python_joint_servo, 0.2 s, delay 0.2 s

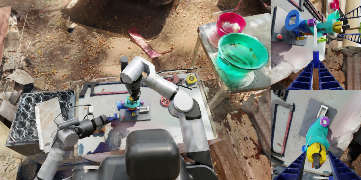R joints -109 -22 70 -49 -99 93 30, 440 25 257, 0 1 -100, -92 -39 0, 50. L joints 5 55 7 -133 93 54 47, 327 130 230, 44 -76 -48, 11 -48 87, 13. Camera 18 17 1204, 44 -1 -90, -6 -100 -2
right.servo_j([-1.901, -0.391, 1.229, -0.853, -1.735, 1.625, 0.523])
right.gripper.move(0.050)
left.servo_j([0.089, 0.951, 0.120, -2.314, 1.618, 0.947, 0.816])
left.gripper.move(0.013)

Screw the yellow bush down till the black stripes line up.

right.servo_j([-1.938, -0.270, 1.218, -0.621, -1.719, 1.696, -0.376])
right.gripper.move(0.051)
left.gripper.move(0.000)
